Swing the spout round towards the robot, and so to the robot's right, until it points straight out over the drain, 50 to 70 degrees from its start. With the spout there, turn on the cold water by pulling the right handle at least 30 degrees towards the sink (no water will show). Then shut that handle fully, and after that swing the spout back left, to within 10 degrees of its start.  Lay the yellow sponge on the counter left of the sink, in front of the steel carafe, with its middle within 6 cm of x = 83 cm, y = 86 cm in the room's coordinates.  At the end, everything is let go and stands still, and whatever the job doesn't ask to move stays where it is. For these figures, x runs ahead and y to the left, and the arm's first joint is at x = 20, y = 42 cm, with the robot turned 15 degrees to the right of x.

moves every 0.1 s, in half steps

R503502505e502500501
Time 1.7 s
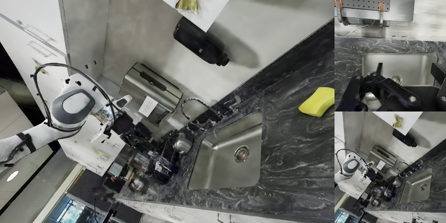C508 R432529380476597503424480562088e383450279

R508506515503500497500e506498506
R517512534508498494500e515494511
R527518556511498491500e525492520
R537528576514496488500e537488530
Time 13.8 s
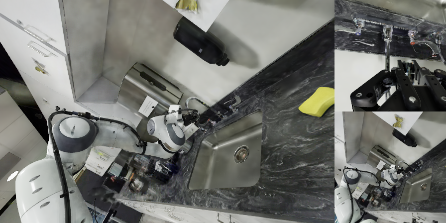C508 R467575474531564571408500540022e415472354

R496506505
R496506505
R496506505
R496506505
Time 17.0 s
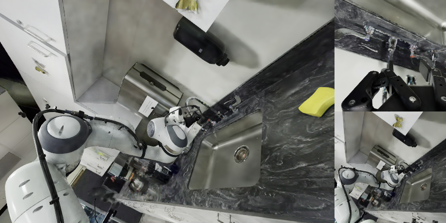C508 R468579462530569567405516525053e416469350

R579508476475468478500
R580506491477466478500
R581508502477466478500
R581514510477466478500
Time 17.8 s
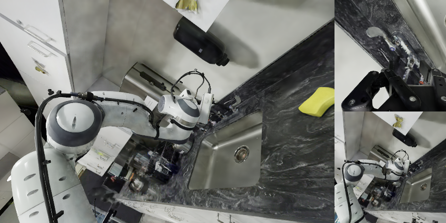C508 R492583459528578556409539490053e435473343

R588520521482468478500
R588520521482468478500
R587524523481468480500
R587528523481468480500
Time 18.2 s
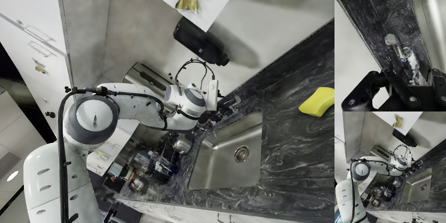C508 R506587460528582550417547469053e444480342

R580538525486474483500
R568544525492478485500
R552540522495484490500
R537538522498488493500
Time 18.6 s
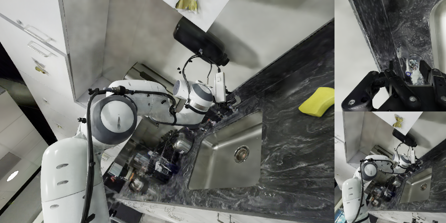C508 R515593461529583547424550459053e450487344

R530530520500492494500
R526524516502494494500
R521520513501496496500
R519516512
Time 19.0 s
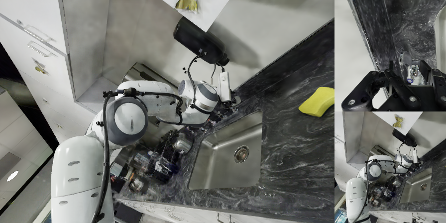C508 R518598463529584547426550456053e452493345

R518514510501496496500
R516514509
R514514509
R514514509501496496500
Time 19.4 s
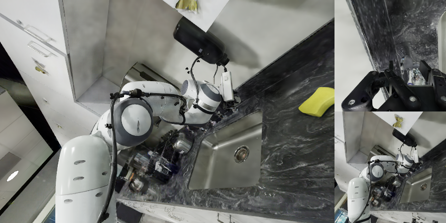C508 R520600464529584547427551455053e453496346

R512508508501496496479
R508504507501498496479
R506500506501498498481
R505498506501498498491
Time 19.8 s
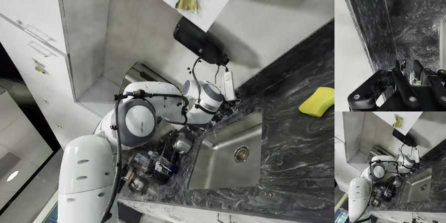C508 R521602464529584546427551454031e454498346

R503496505
R503496505
R501498502
hold
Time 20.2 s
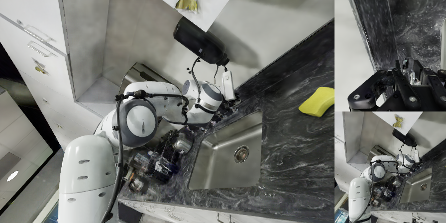C508 R521601465530583547429552453031e454498347

hold
hold
hold
hold
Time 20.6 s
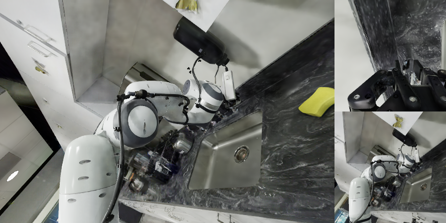C508 R522601464529583547428552453031e455498346

hold
hold
hold
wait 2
R488500492503508503500
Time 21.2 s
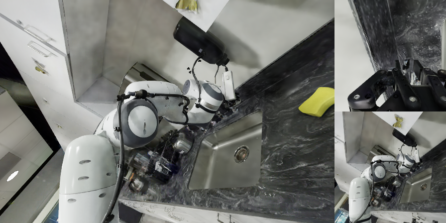C508 R521601465529583547428552454031e455498346

R478500483506516508500
R463500476509526513500
R451496468510530516500
R440490465511534518500
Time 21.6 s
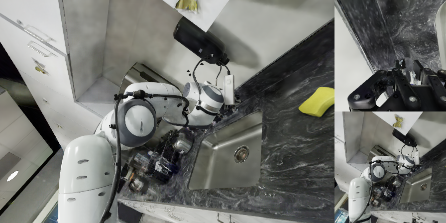C508 R519602464530582548420549466032e453497347

R430488462511536520500
R436490464507528517500
R434492469507526517500
R437492472507524517500
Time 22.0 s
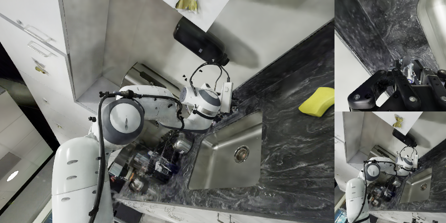C508 R514602462531582547412544481032e449492348

R441492475507522517500
R446494479506518514500
R451494481505516512500
R453494483505516510500
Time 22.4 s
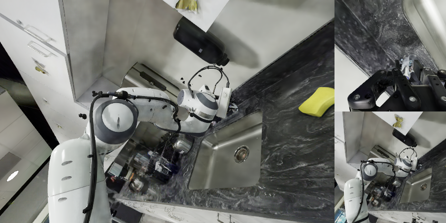C508 R509602461530583547408539490032e446489349

R454494486505516510500
R454494486505516510500
R456494486505514510500
R462494486504508507500
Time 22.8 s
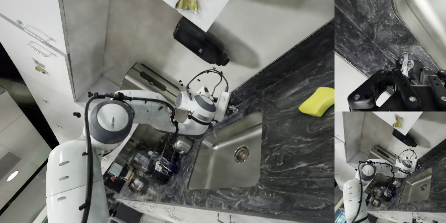C508 R507602461531583547407536498032e443488351

R469494486503504505500
R473494485
R477494487
R477494487
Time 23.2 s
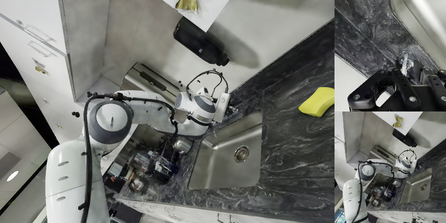C508 R506602461530583547406535499032e443487351

R477494487
R479494485
R485496487
R493498488
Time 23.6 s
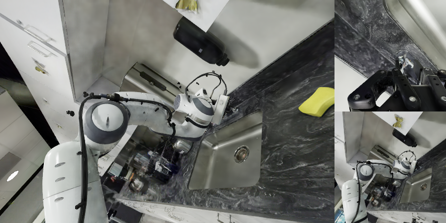C508 R503601461530583548406534500032e441486351

R499500491
R502502494
R504504499
R506502502
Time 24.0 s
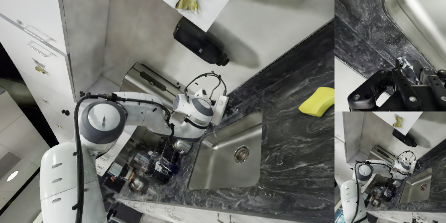C508 R502601459530583547406534499032e440484350

R507502504
R507502504
R505502504
R507502504
R507502504
R505502504
R505502504
R505502504
R505502506
R505502506
R505500506
R505500506
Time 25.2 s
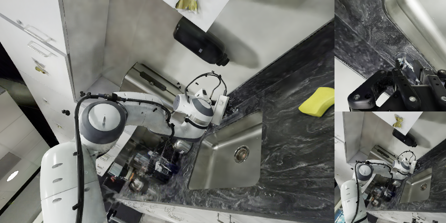C508 R502601459530583547406534499032e440485350

R505500506
R503500505
R522500503494486492500
R540500500490472484500
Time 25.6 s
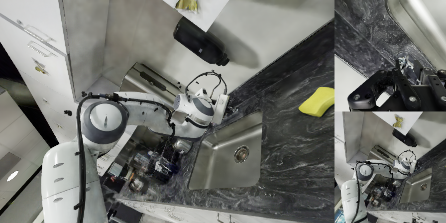C508 R503601459530583548406535498032e441485351

R556500501486462479500
R566502504482458476500
R569504513481456473500
R570504517481458473500
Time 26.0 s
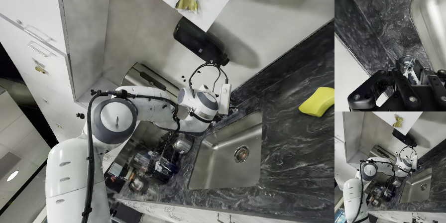C508 R511601460529583548413544477032e447489348

R557504518486468479500
R549502519488474484500
R540502521490478486500
R534502519491480487500
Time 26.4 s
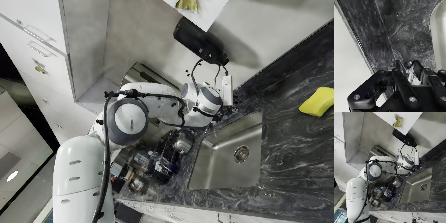C508 R518601462529583548422550461032e452494346

R530502518491484487500
R526502516493486489500
R522502515492488491500
R521502515494488492500
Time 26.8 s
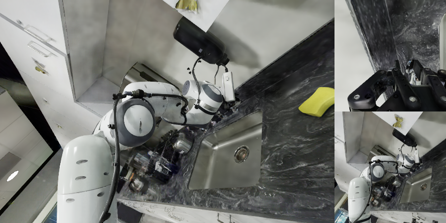C508 R521601464529583548427552454032e454497346

R519502514494490492500
R517500514494490492500
R517500514494490492500
R515500513494490492500
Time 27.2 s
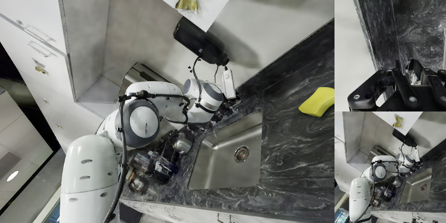C508 R522601466529583548431552450032e455499347

R515500513496490493500
R515500513498494493500
R515500513500496494500
R515500513
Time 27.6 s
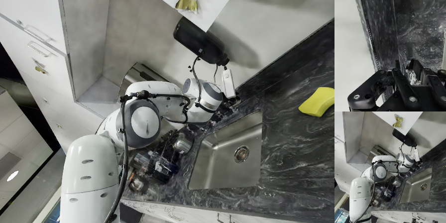C508 R522601466528584547433552448032e455499346

R515500513
R515500513
R515500513
R515500513
R515500513
R509500505502504499524
R501500496503512503524
R485478489507514504521
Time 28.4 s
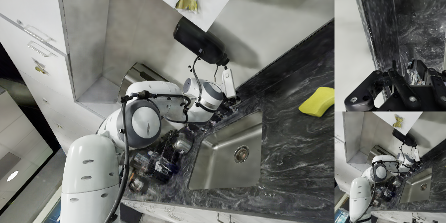C508 R523601466529583547431552450048e455499346

R464456482506514506512
R443438476508514509500
R426428467507516511500
R407430461510520516500
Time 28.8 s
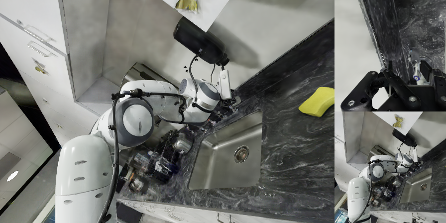C508 R519594467529581551427553457055e453495345

R396440457513526519500
R386456456514530523500
R384466456515532526500
R384468456517534526500
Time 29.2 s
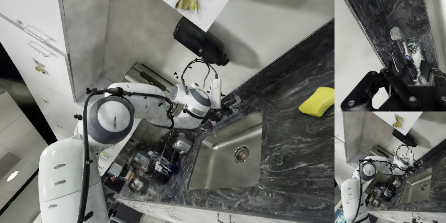C508 R505589467527579556417548472055e447485345

R388468455519536527500
R390466456519536527500
R390466456519536527500
R391464458519536527500
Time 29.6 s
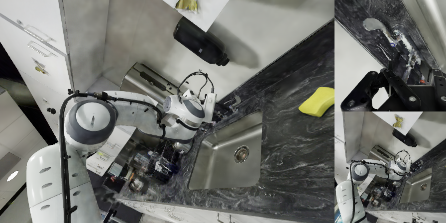C508 R491586465526575561408539490055e437478347

R391462458519536527500
R391462458521536527500
R391462458521536527500
R394464457521534527500
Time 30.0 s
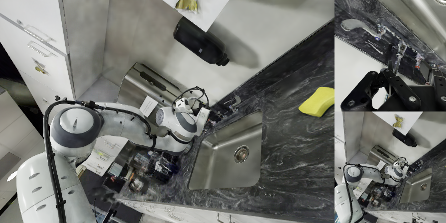C508 R479583465527571565405529507055e427473349

R394464457521534527500
R398464464523536528500
R403464470522536530500
R434468498519532527500
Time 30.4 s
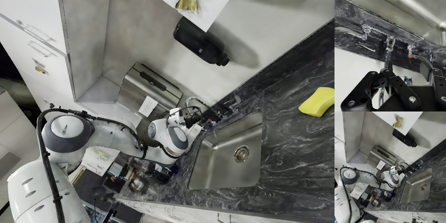C508 R464580464529566569405513528055e416470351

R467472519516526522500
R492476519512518516500
R513482525509514511500
R518490529506510508500
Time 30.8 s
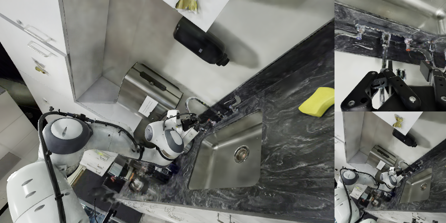C508 R462577467531564570407505536055e413470352

R519496533504508507500
R516502530502506507500
R513504527502506507500
R509504524502506507500
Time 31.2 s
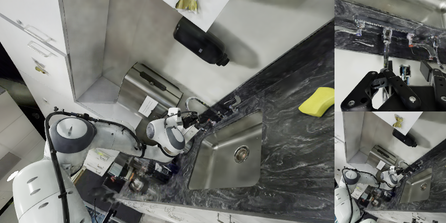C508 R465576471532563571407504538055e414472354

R508504521500506508500
R506504521500504508500
R506502521500504508500
R507502519500504506500
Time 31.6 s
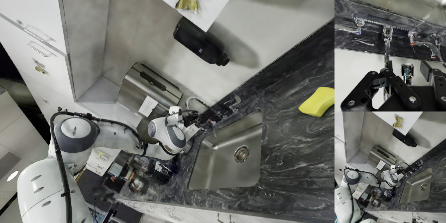C508 R466576474532563571408503539055e414473355

R502502513500504506466
R498504508500502506466
R494504505498502506470
R495502503498502506479
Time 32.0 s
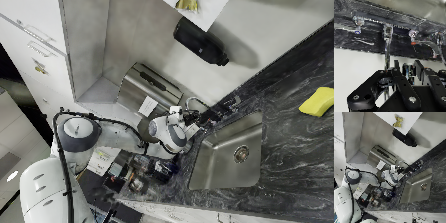C508 R467577475532562571408502539034e415474356

R493500502498502506489
R493500502498502506500
R493500502498502506500
R494500500
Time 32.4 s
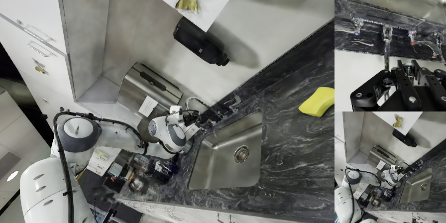C508 R467577476532563571408501540022e415474356

R496498499
R497498497
R497498497
R497496497
R497496497
R497496497
R497496497
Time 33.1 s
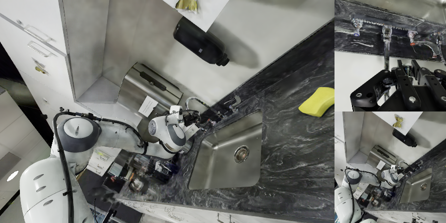C508 R467577476531564570409500541022e414474356

R497496497
R499498498
R499498498
hold
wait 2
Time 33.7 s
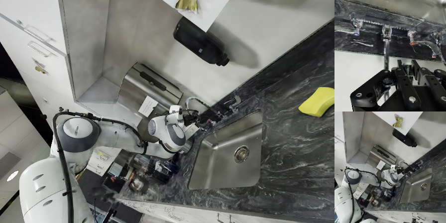C508 R467577476531564570409500540022e415474356

hold
hold
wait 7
R486500510502498499500
R475498521505496497500
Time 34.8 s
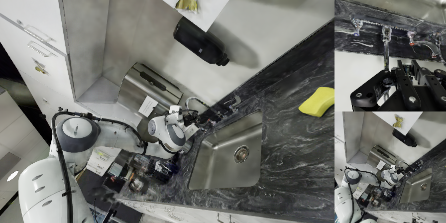C508 R466577475531564570408500540022e414473356

R462496536507494498500
R449496551509492497500
R446496567510492495500
R447496578512492493500
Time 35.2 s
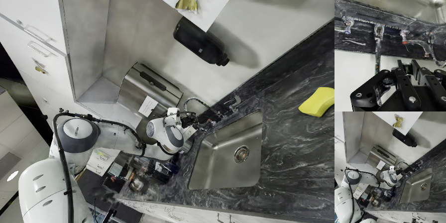C508 R460576479528563572407499537022e413474356

R453498590514492494500
R462500597515494492500
R470502604517496493500
R476502604517498493500
